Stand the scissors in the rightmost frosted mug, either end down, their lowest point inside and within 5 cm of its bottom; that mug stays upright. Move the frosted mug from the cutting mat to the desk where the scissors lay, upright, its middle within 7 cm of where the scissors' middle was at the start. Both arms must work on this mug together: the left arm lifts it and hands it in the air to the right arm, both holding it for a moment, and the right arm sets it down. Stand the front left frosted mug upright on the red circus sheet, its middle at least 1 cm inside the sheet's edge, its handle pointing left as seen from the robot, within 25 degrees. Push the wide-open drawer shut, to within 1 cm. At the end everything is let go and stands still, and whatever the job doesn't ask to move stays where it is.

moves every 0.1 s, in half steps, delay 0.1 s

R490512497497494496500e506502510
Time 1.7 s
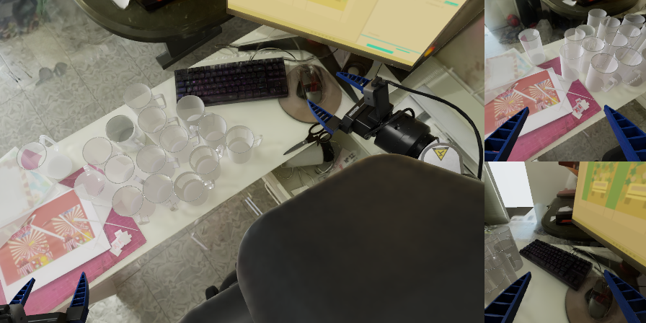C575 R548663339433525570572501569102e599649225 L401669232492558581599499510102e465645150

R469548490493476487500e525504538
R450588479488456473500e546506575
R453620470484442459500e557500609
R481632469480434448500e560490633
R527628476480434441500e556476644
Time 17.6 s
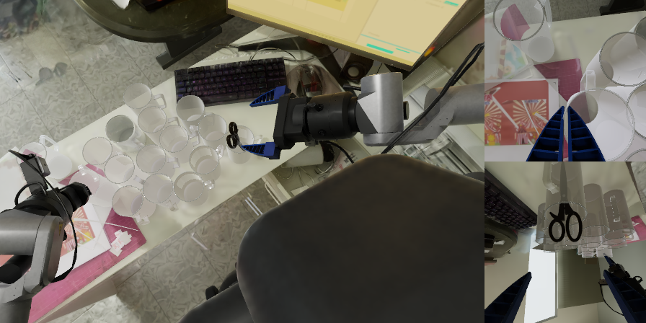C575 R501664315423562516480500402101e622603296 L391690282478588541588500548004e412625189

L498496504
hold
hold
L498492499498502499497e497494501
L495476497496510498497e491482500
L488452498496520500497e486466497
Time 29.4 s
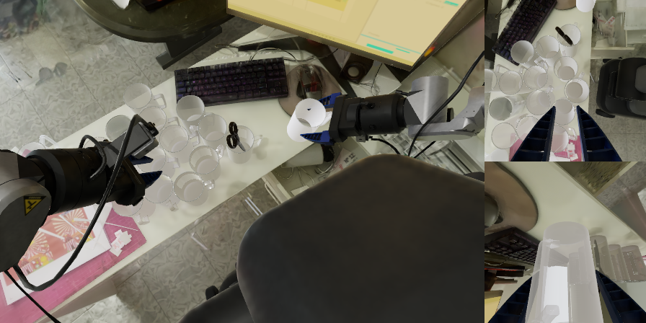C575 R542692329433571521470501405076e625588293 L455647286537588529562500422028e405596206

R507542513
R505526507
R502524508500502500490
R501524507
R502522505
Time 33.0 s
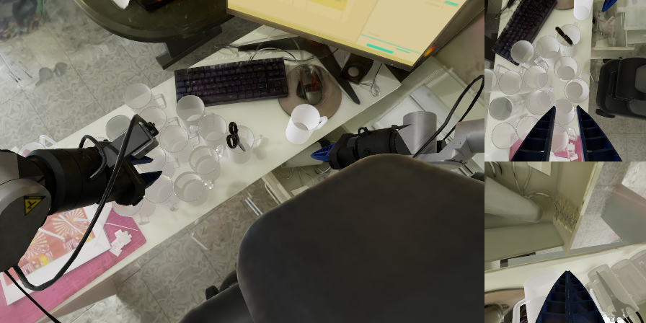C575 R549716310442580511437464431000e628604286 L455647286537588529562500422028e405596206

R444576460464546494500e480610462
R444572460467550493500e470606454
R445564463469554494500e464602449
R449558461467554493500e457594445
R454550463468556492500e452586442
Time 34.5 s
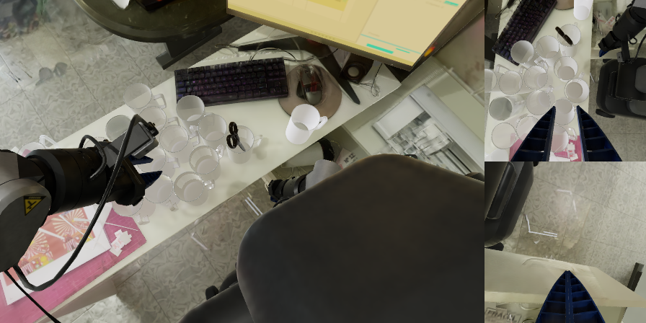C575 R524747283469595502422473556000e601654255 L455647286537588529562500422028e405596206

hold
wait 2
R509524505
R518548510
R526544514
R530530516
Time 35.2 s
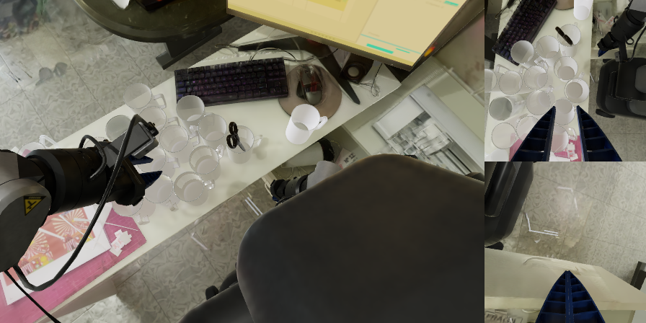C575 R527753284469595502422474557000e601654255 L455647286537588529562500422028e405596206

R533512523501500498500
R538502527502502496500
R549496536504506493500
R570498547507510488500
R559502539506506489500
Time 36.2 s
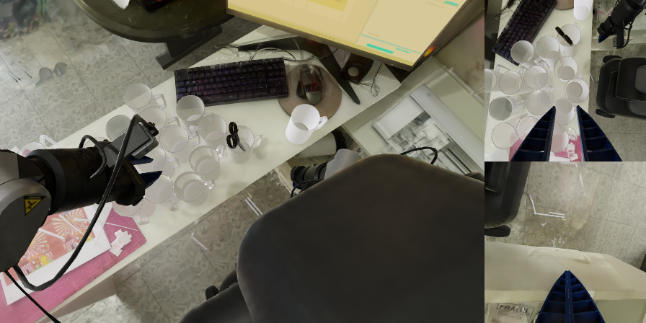C575 R546754297479597508426478564000e608650258 L455647286537588529562500422028e405596206

R570500534505510487500
R572500535504510484500
R577500538505512482500
R571498537506510485500
R577498538504510484500
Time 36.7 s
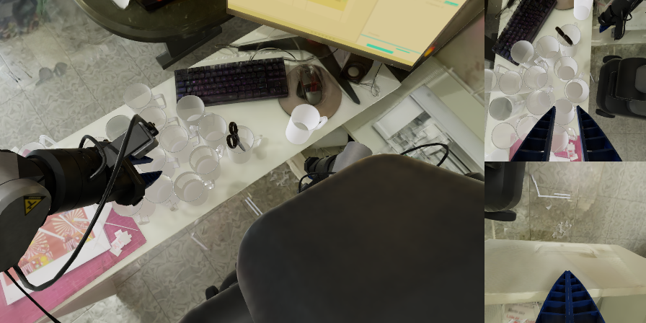C575 R560753305489599513431483570000e610648259 L455647286537588529562500422028e405596206

R581498540504512484500
R572498535504510484500
R576498537504510484500
R576496541506512485500
R570496538506512485500
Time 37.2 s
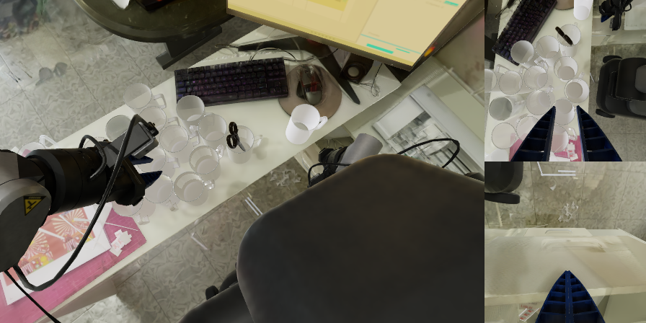C575 R572753311499599516435487575000e612647260 L455647286537588529562500422028e405596206

R575494538504510484500e511486522
R576494541506512485500e512484527
R565494535506508485500
R559494530504506489500
R551496528503506490500
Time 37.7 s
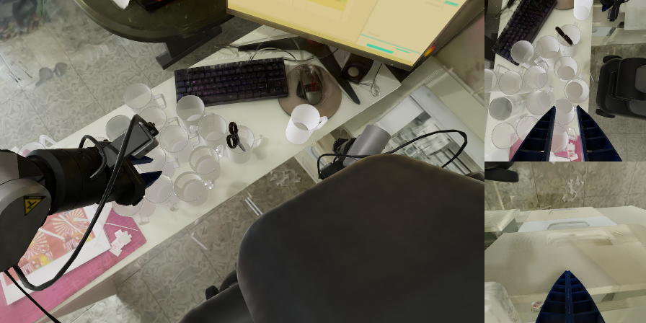C575 R588752320511597520442491581000e614644265 L455647286537588529562500422028e405596206

R545494527503506490500
R541494525502504492500
R539494521503504495500
R537494520503502495500
R537494520503502495500
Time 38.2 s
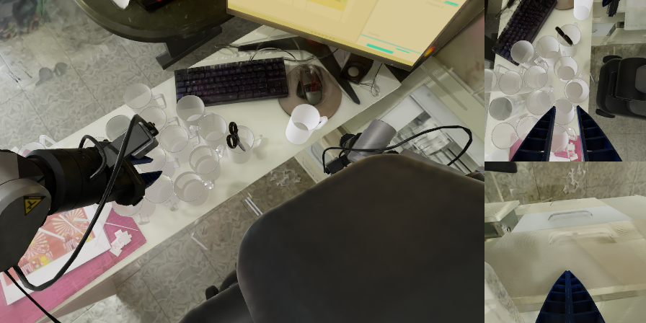C575 R594752323515597520444492583000e614643266 L455647286537588529562500422028e405596206

R537494520
R540494519e511484517
R540494519e512482520
R531496515
R522496510
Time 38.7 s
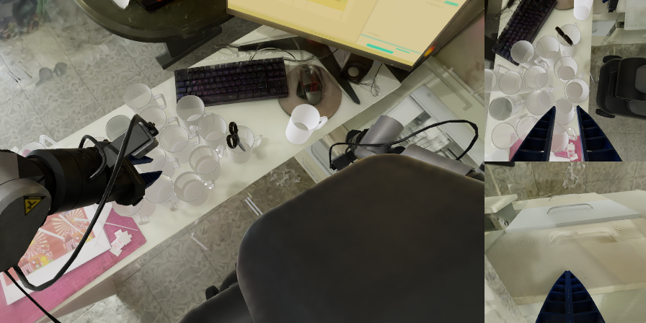C575 R599752326515597521445491583000e616641269 L455647286537588529562500422028e405596206

R520496509
R520496509
R507486499
R493476492
R481468489501500498530
R468464487500500500530
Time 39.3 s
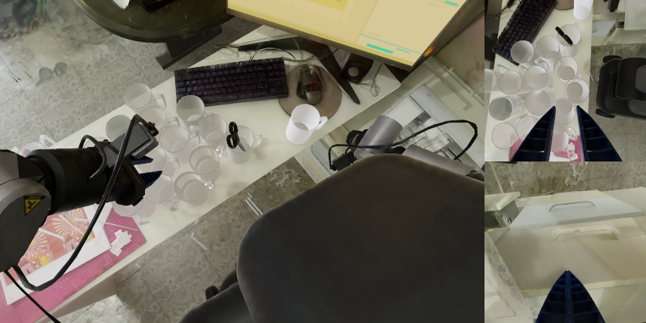C575 R598749325518596520445493583005e617640268 L455647286537588529562500422028e405596206

R466448486500498500521
R463436484
R461426483
R458420482
R473452492e513480514
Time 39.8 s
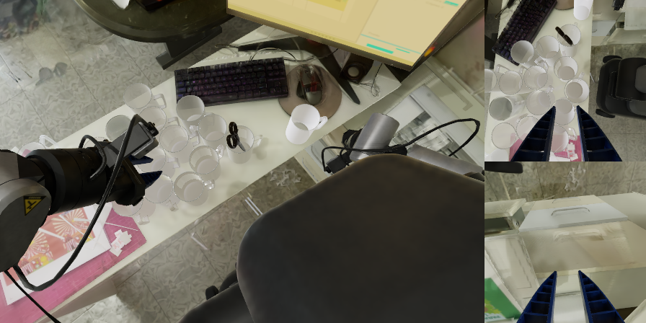C575 R590734320519596520445494583030e620637267 L455647286537588529562500422028e405596206

R490484501e507486513
hold
hold
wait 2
L484518505496492503500e501504503
L441562511485474508500e502516508
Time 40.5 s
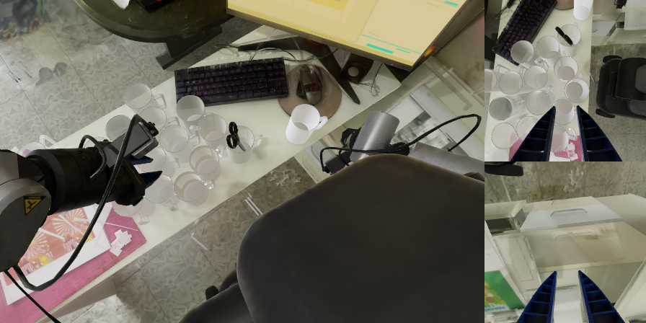C575 R588730319518596520445493583030e622635269 L454648286537588529563500423028e405597207

L395616509472456514500e503530515
L364654487463446521500e505540516
L358662459462446525500e507544513
L378640445466456525500e506538510
L423590453477474517500e505526507
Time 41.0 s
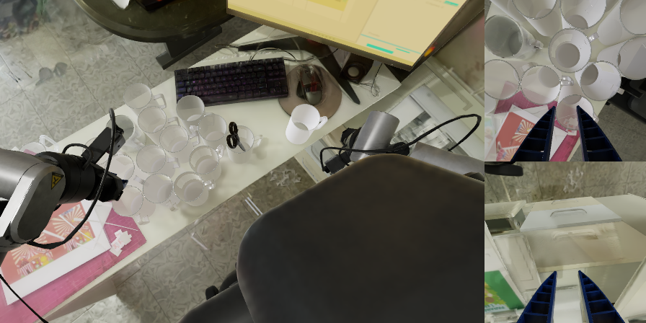C575 R588730319518596520445493583030e622635269 L423679283510598515590498456028e406604209

L474538477490490506500e503512504
L498510495
L503504499
L503504499
L503504499
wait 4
L500510500500500500506
L500520500500500500506
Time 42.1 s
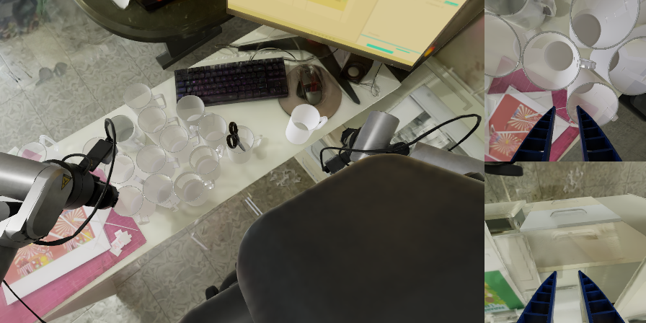C575 R588730319518596520444493583030e622635269 L417687279503600509593500464030e406607210

L500526500
L500526500e500494509
L502524501e500490509
L497518501
L497510501
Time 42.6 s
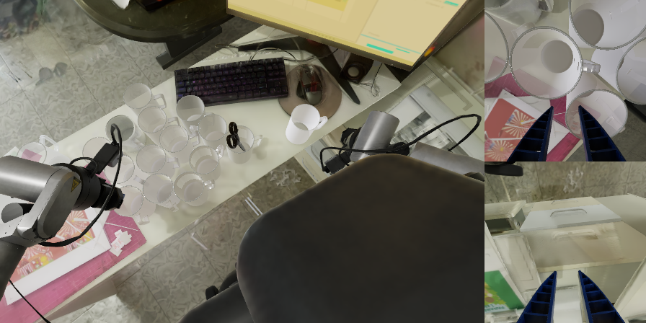C575 R588730319518596520444493583030e622635269 L417694279504600508593500464034e406607211

L501510503
L502516501
L501516498
L500510500500500500467e499492506
L500502500500500500467e499490506
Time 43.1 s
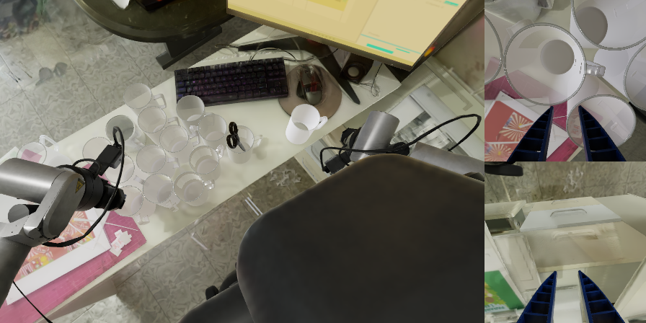C575 R588730319518596520444493583030e622635269 L417697279504600509593500464027e407609212

L496496503499500502481
L498496504
L499496502
L499496502
L499488502
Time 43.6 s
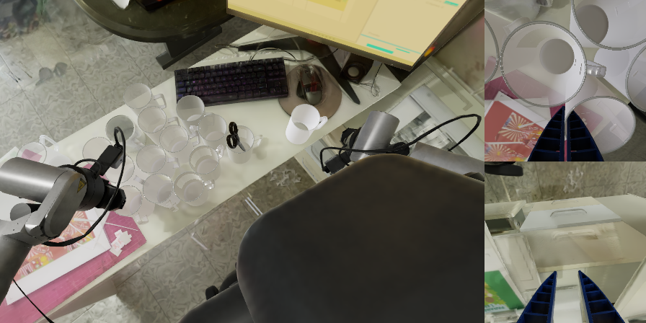C575 R588730319518596520444493583030e622635269 L417698279503600508593500464002e407607212

L499478502
L501474503
L501474503
L502476501
L499476502
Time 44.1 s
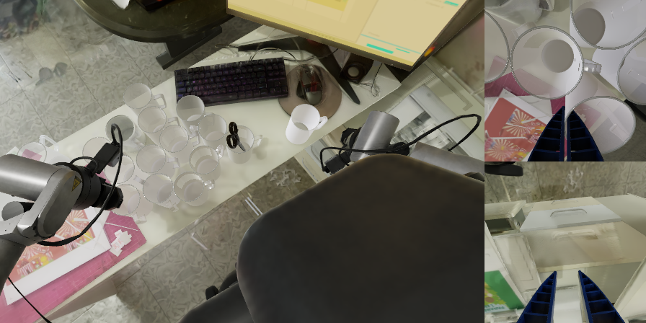C575 R588730319518596520444493583030e622635269 L417693279503600508593500464002e406605212

L499484502e497478501
L499492502e497482501
hold
hold
hold
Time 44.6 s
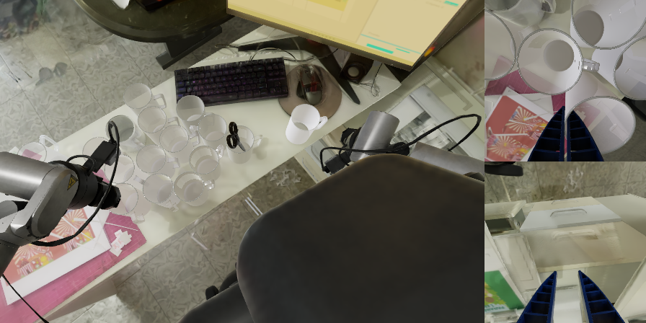C575 R588730319518596520444493583030e622635269 L417691279503600508593500464002e406602212

Le499498497
L498500499500504500499e499500497
L493500496500508500499e499500497
L489502496500508500499e500500496
L483504493498510499499e500500496
L480504491497514501499e500502496
L476504489497518501499e498502495
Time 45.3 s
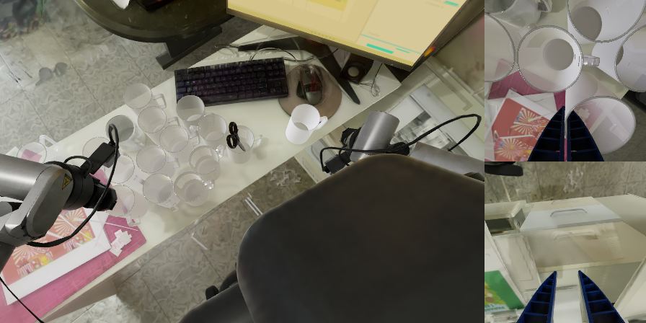C575 R588730319518596520444493583030e622635269 L415691279504600507590500456002e406602212

L473504487497520501499e499502493
L470504484497520501499e498500492
L470504484497522501499e499500490
L468504483497524501499e498502492
L468504480497526501499e499502490
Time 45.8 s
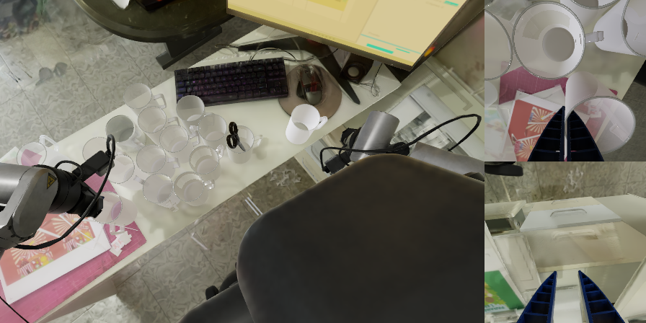C575 R588730319518596520444493583030e622635269 L408691276504600505578500438002e406602210

L464506478497528501499e499500490
L464506478497528501499e499500493
L463504475496528498499e499502490
L464504474496530498499e499502490
L462504474498530499499e499500490
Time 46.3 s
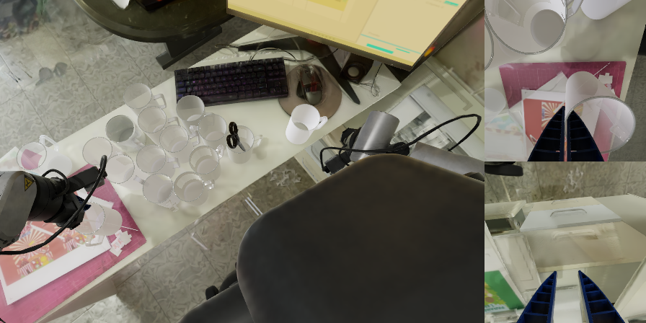C575 R588730319518596520444493583030e622635269 L399692271505600502558498418002e405602208

L462504473498532499499e499500490
L461502472498532499499e499500490
L463502471498532499499e499502490
L463502471498530499499e499502490
L466502470499530497499e499500490
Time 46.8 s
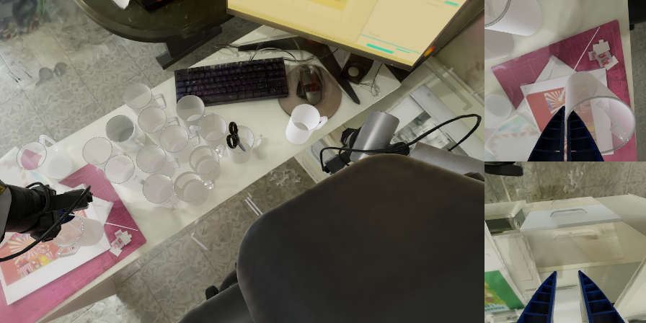C575 R588730319518596520444493583030e622635269 L390692264506600499529497404002e405602206

L466500470499530497499e499500490
L466500470498530499499e499500490
L469500469501528498499e499500490
L471500470501526498499e499500490
L470500472501526498499e499500493
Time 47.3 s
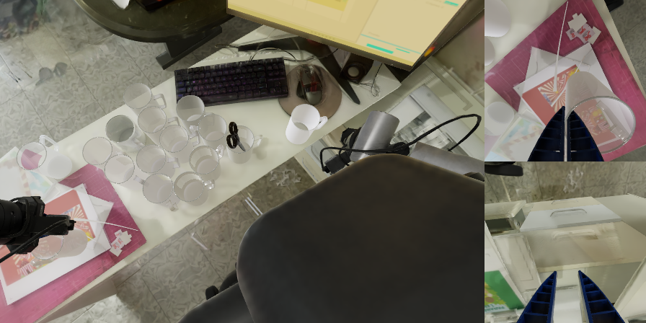C575 R588730319518596520444493583030e622635269 L382692258507600498500498400002e405602203

L475500475501526498499e500500496
L474500472498522499499e499500493
L478500474499522497499e500500496
L480500478501520498499e499500493
L483500477501518498499e499500493
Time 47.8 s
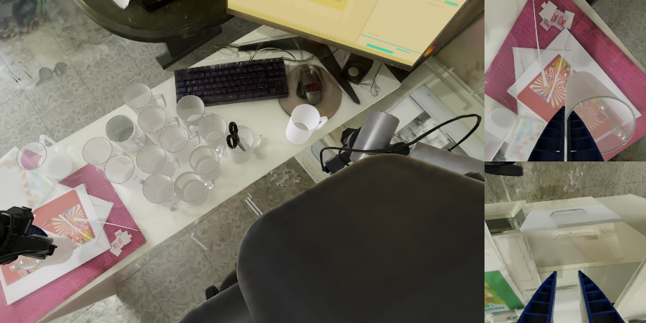C575 R588730319518596520444493583030e622635269 L375691252508600497477499403002e405602202

L484500480501516498499e499500493
L486500483500512500499e500500496
L492500486500508500499e500500496
L492500489500506500499e499500497
L495500493e500502500
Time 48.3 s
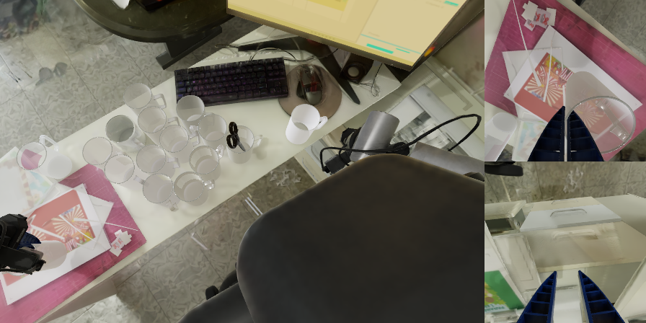C575 R588730319518596520444493583030e622635269 L372691249508600497465500406002e405602201

L498500495e500502500
L498502495
L498502495
L498502495
L498502495
hold
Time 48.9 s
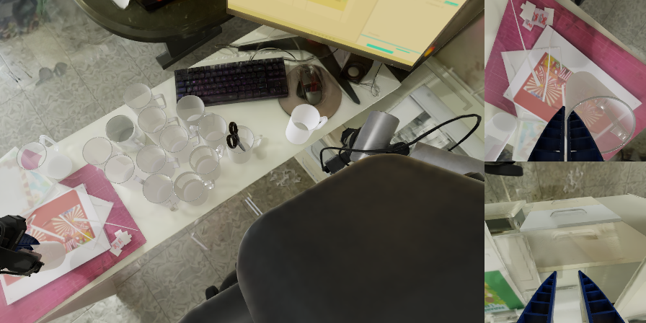C575 R588730319518596520444493583030e622635269 L372691248508600497464500407002e405602200

hold
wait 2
L500510500
L500520500
L502526501
L502526501
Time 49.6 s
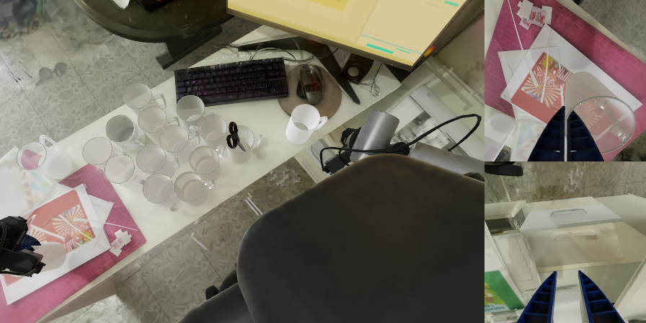C575 R588730319518596520444493583030e622635269 L371693248508600497464500407002e405603201

L502516501
L502506501
L500502500500502500527
L500502500500502500527
L502490501500500500518
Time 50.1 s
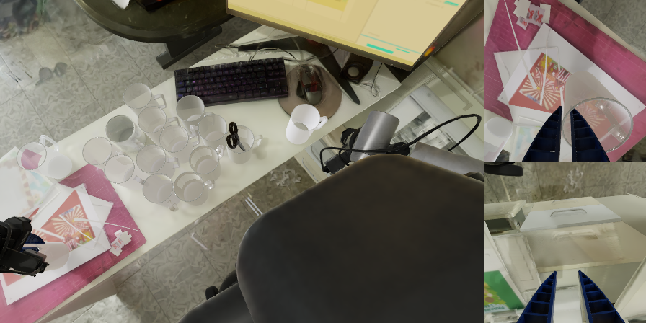C575 R588730319518596520444493583030e622635269 L371696248508600497464500407018e405604201

L502480501
L500472500e498472499
L500470504e497470501
L498470504
L501470503
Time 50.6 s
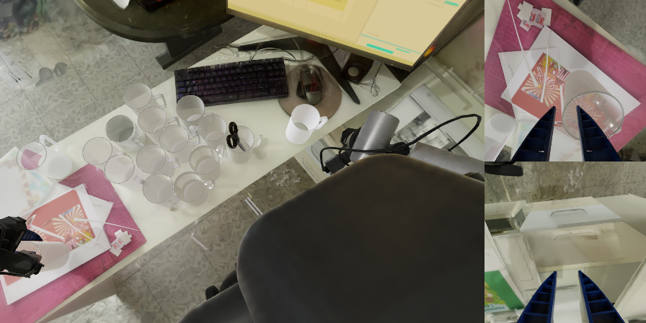C575 R588730319518596520444493583030e622635269 L371691247508600496464500407028e404600201

L501470503501502498522
L501470503501500498522
L498470504502500501511
L500470504
L502480505
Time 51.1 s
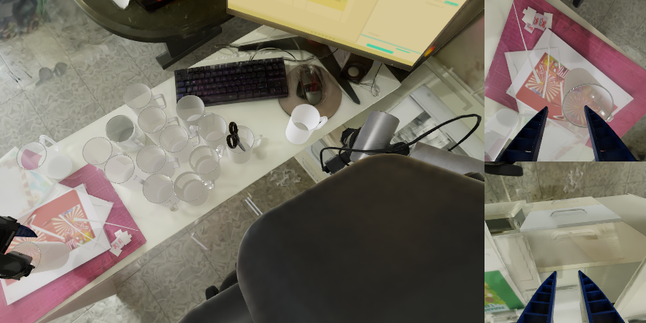C575 R588730319518596520444493583030e622635269 L371684247508600496464499407049e404597200

L501490503
L502496501
hold
L501498503
L501498503
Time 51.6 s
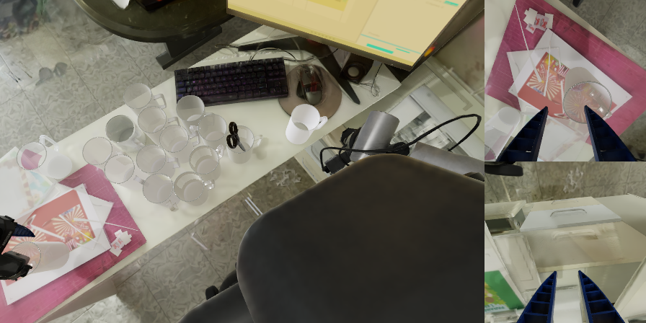C575 R588730319518596520444493583030e622635269 L371683247508600496464500407049e404596199

hold
hold
hold
hold
hold
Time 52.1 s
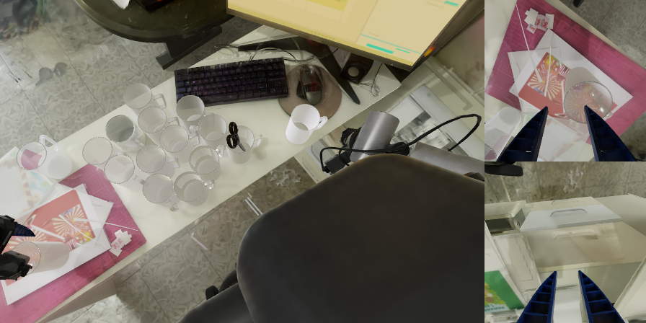C575 R588730319518596520444493583030e622635269 L372683247508600497464500407049e404596199

hold
hold
hold
hold
hold
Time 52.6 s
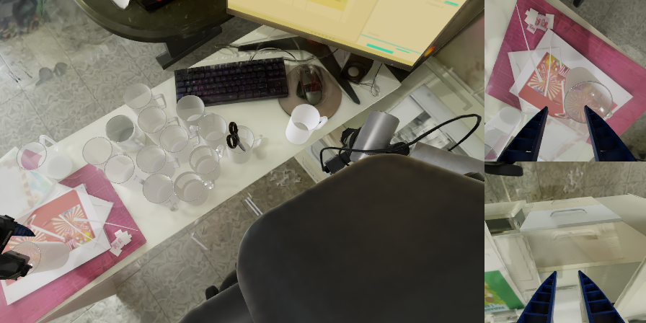C575 R588730319518596520444493583030e622635269 L372683248508600497464500407049e404596199

done
